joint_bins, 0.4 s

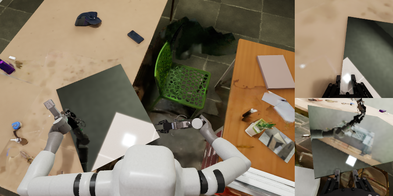R joints 20 51 -55 -81 24 -32 50, 324 -75 15, -1 94 -33, 97 9 23, 30. L joints 3 69 19 -90 -98 14 36, 455 565 16, 63 32 -71, 54 -84 10, 24. Camera 20 -2 1192, 40 -1 -91, -3 -100 0

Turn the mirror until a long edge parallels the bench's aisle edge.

122 129 127 118 113 123 116 114 110 121 135 144 141 144 111 83
